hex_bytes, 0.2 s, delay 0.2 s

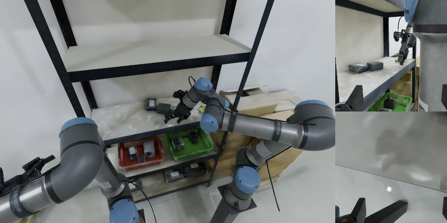R 26 676 696, -49 87 6, 80 42 43, 87. L -420 580 364, 77 -7 64, 64 0 -77, 88. Camera 729, 0 65 76, 100 -1 0

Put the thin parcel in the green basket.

91B97679B85F8C84F400B800800800800800800000
